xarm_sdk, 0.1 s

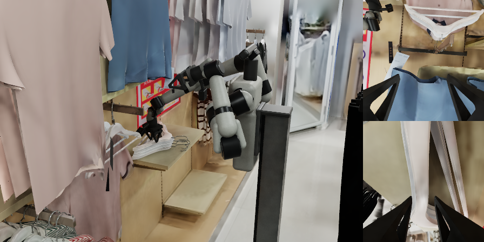R 537 -134 81, 0 -16 -99, 95 -32 6, 42. L 246 222 521, 90 -2 -43, -1 100 -8, 89. Camera -392 1670 929, 37 -87 -34, -92 -39 0
right.set_servo_cartesian([536.9, -134.3, 80.8, 176.8, 8.6, 70.7])
right.set_gripper_position(392)
left.set_servo_cartesian([246.2, 222.3, 520.8, -170.0, 64.1, -170.4])
left.set_gripper_position(843)

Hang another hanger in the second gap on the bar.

right.set_servo_cartesian([537.7, -131.9, 74.5, 176.8, 8.1, 70.7])
right.set_gripper_position(404)
left.set_gripper_position(841)
